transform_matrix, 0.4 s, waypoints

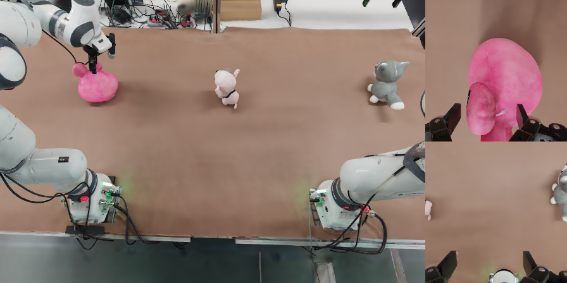R 496 -506 544, -7 1 -100, -1 -100 -1, 84. L 552 587 175, -5 36 -93, -98 -21 -3, 71. Camera -188 -15 1036, 39 2 -92, 4 -100 -1
right matrix: 0.997 -0.015 -0.072 0.496 -0.014 -1.000 0.009 -0.506 -0.072 -0.008 -0.997 0.544; gripper: 0.084
left matrix: 0.202 -0.978 -0.049 0.552 -0.908 -0.206 0.365 0.587 -0.367 -0.029 -0.930 0.175; gripper: 0.071

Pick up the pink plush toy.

left matrix: 0.228 -0.972 -0.053 0.558 -0.899 -0.231 0.372 0.588 -0.374 -0.037 -0.927 0.165
